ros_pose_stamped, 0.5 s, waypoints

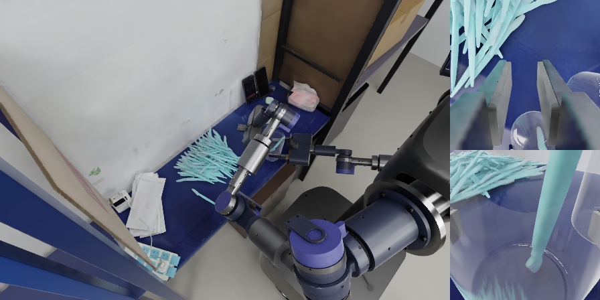R 434 -24 60, 83 48 -27, 50 -87 0, 84. L 519 84 159, 33 -2 -94, 51 -83 20, 17. Camera 85 635 1160, 38 -38 -84, -70 -71 0
right_pose: {position: {x: 0.4336, y: -0.0243, z: 0.0600}, orientation: {x: -0.771, y: -0.207, z: -0.582, w: 0.153}}
right_gripper: {position: 0.0842}
left_pose: {position: {x: 0.5192, y: 0.0840, z: 0.1588}, orientation: {x: 0.944, y: 0.282, z: 0.158, w: 0.060}}
left_gripper: {position: 0.0171}

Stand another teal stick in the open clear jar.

right_pose: {position: {x: 0.4336, y: -0.0247, z: 0.0592}, orientation: {x: -0.781, y: -0.198, z: -0.572, w: 0.153}}
right_gripper: {position: 0.0801}
left_pose: {position: {x: 0.5585, y: 0.1434, z: 0.1077}, orientation: {x: 0.938, y: 0.090, z: 0.333, w: -0.025}}
left_gripper: {position: 0.0160}
